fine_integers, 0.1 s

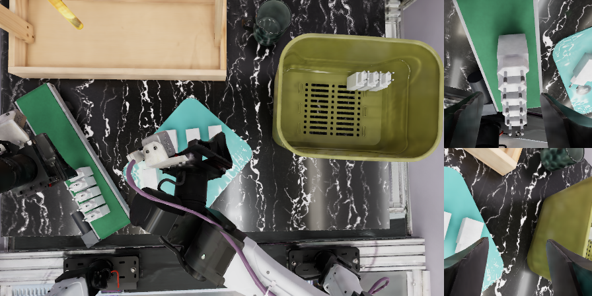R 338 8 204, 88 -7 -47, 26 -75 60, 56. L 267 341 156, 12 1 -99, 38 -93 4, 56. Camera 313 0 741, 1 -4 -100, -2 -100 4
33794,790,20406,22483,7868,13163,5601,26653,34059,15625,30624,6024,1859,5616

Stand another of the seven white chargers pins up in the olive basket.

32689,3891,18601,22395,6185,14722,5600,26652,34060,15629,30624,6018,1861,5624
